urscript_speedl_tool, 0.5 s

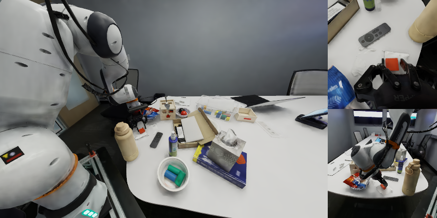R -191 526 556, 29 83 -47, -84 -1 -54, 54. Camera 570, -2 53 85, 100 4 0

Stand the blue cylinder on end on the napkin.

speedl(in_tool([0.215, -0.019, -0.032, -0.02, -0.36, -0.25]), a=5)
rq_move(227)
